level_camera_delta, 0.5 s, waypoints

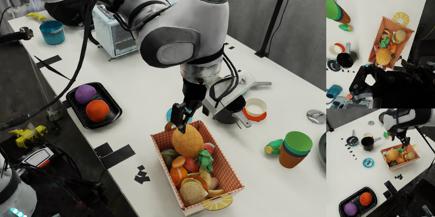R 80 548 483, 0 100 0, -74 0 -67, 87. Camera 770, 0 71 70, 100 0 0

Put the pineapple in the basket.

R505501502500500500499
